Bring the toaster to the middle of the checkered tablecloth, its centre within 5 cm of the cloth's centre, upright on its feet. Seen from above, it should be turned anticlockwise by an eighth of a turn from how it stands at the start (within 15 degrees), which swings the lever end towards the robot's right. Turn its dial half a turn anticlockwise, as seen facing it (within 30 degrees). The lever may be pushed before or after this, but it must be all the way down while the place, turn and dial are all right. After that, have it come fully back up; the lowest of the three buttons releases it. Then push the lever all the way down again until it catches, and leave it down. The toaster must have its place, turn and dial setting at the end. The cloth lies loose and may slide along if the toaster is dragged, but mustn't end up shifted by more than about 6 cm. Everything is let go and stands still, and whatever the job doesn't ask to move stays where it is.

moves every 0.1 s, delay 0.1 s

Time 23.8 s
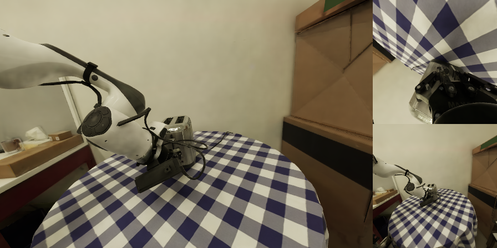C515 R480570375530574561407538499025e390444302

hold
hold
R501499501500501500518
R501499501500501500518
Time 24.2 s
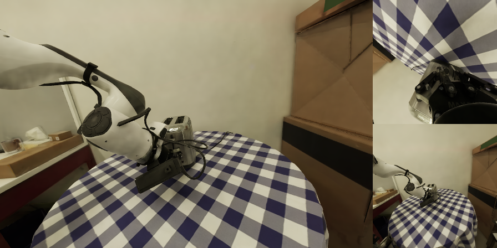C515 R480570375530574561408538499025e390444302

R501499501500501500518
R498502500500500501509
R495506498
R494507498
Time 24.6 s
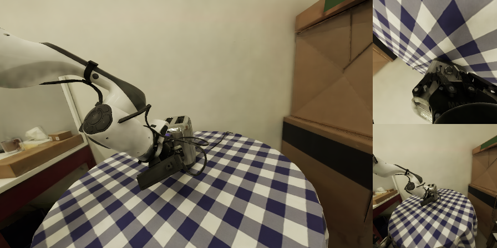C515 R482569376531573561408540500042e390444302

R494506498
R495506498
R496505498
R498503498
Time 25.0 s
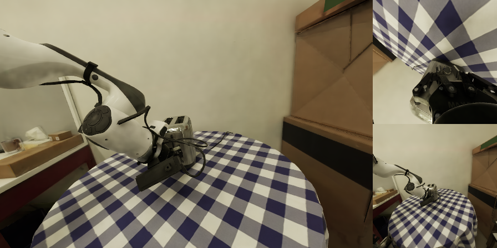C515 R481570375531573561408539500042e390444302

R500502498
R501501499
R499497495501500504500
R496493492501501507500
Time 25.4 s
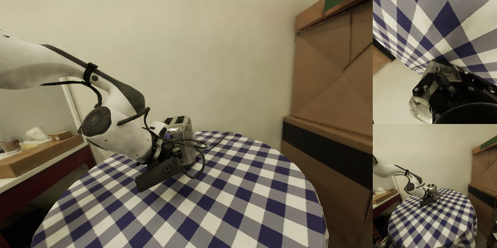C515 R481570375530574561408539500042e390444302

R494489491501501513500
R492485491501501519500
R492481493502501525508
R494479494503502528508
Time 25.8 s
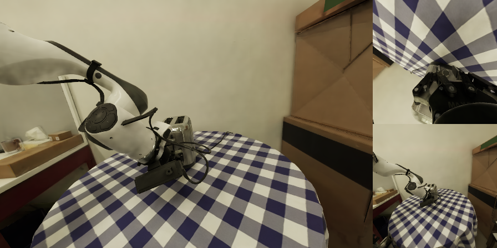C515 R481571372524577559404529501043e394441303

R495480496504503530508
R494482498504503530500
R493486499503503530500
R491490499503502530500
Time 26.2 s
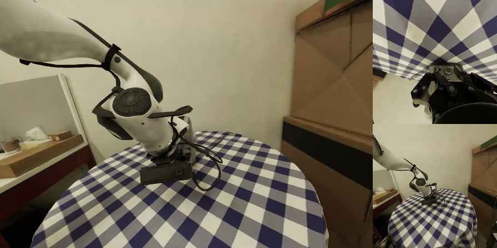C515 R482568371504579561400502505052e408432302

R490492499502502530500
R491494500502502530500
R493496502501502529500
R494497505501502529500
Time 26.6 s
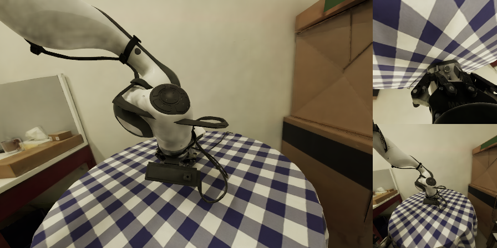C515 R481567370483576563404473508052e420429300

R494500507501502527500
R494504508501501524500
R493509508500500518500
R491513509499499512500
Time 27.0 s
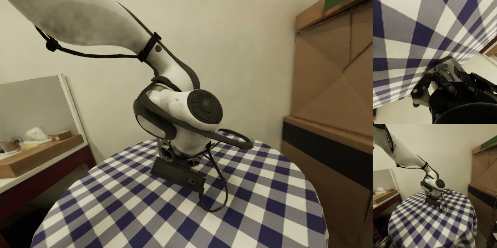C515 R481565372467568566414449510052e430431299

R490513509498499509500
R488512510498498506500
R489511509498497504500
R492509507498497503500
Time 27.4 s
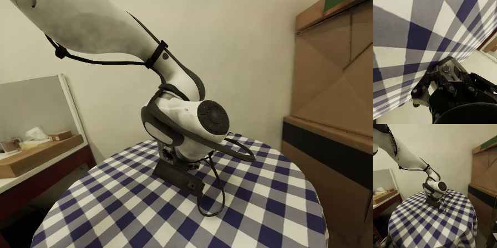C515 R480568374463565567418443511052e433435299

R494507504498498502500
R496505502498498502500
R496504501498498502500
R496503501498498502500
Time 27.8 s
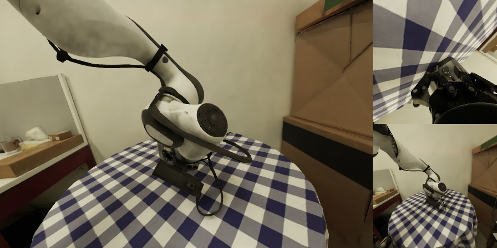C515 R479569375463565566419442510052e433436299

R496503500499498502500
R497503500
R497502500
hold
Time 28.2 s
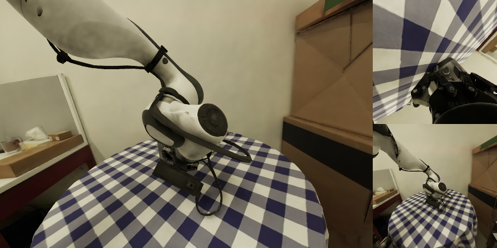C515 R478570375461565565419442510052e433437299

hold
hold
hold
hold
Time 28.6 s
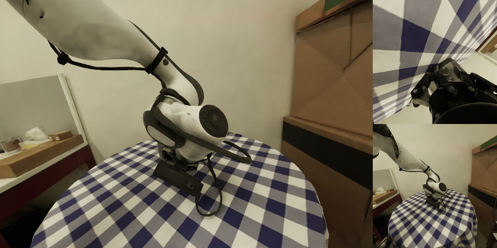C515 R478570375460565565420441510052e433438299

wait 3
R500499499500500499460
R500499499500500499460
R500499499500500499460
R500499499500500499462
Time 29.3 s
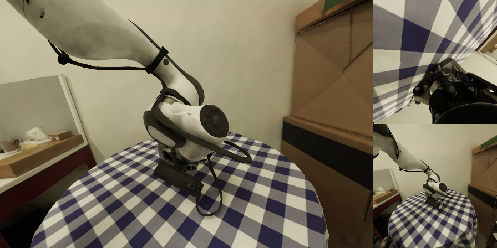C515 R478570375460565565420441510033e433438299

R500499499500500499472
R500499499500500500476
R500499499500500500475
R500499499500500500476
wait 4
R500500499499500497490
R500500499499499495490
R500500499499499491490
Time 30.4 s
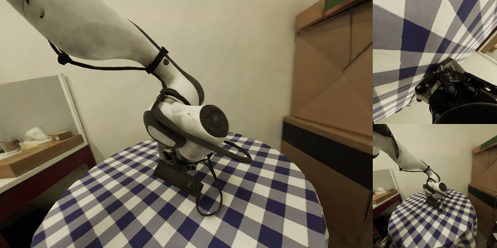C515 R478570375460565565420441510025e433437299

R501500499499499487490
R501500499499499483490
R501500499500499479490
R502500499500499477490
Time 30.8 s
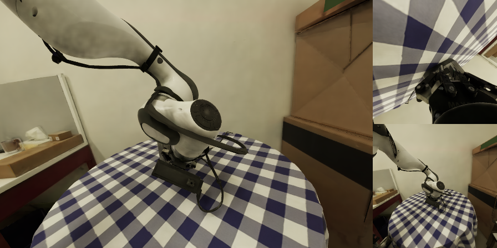C515 R478570375466569563414450509025e429436300

R502500499500499477490
R502500499500499477490
R502500499500499477490
R502500499500498477490
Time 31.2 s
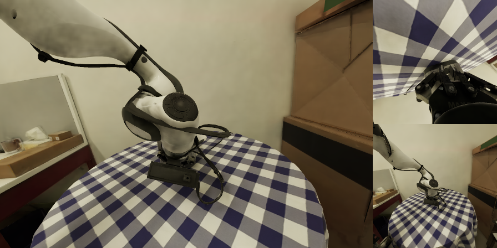C515 R479570375480576562405470507025e421433301

R502500499500498477490
R502500499500498477490
R502499499500498477490
R501499499499499477490
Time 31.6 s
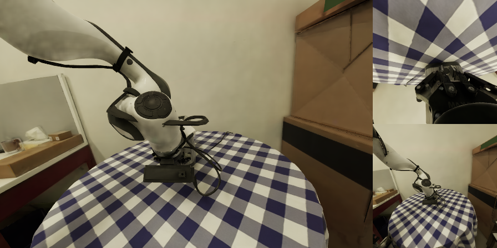C515 R479570375496579562400492504025e413433302

R501499499499499477490
R501499499499499477490
R502499499499499477490
R502499499499498478490
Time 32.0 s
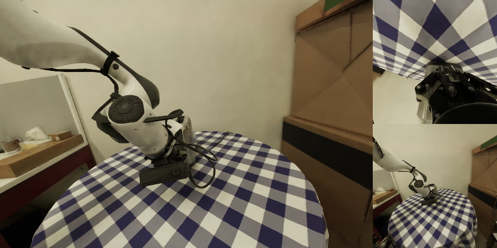C515 R480570375512578561401514502025e404436303

R502499500499498479490
R502499500499499482490
R502499500499499485490
R502499500499500489490
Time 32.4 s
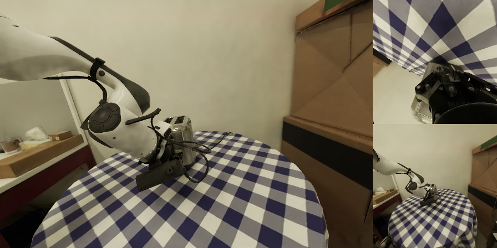C515 R480570375524575562405531500025e395440303

R502499500499500493490e484512498
R502499500499500495490
R502499500499501496490
R502499500500501497490
